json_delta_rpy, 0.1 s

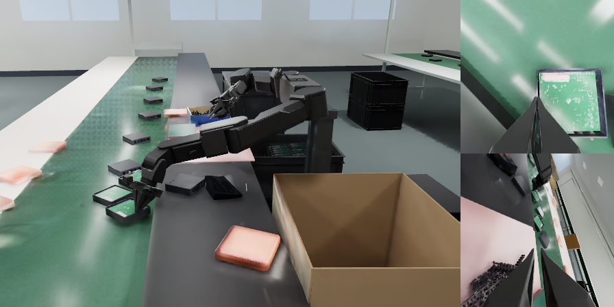R 376 -107 162, 60 72 -34, 57 -9 81, 11. L 658 462 -2, 38 35 -86, 69 -72 1, 2. Camera 475 1723 650, -10 -93 -34, -99 10 0

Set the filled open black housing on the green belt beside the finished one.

{"right": {"grip": 0.10}, "left": {"position": {"x": 0.2, "y": 0.2, "z": 0.5}, "grip": 0.00}}
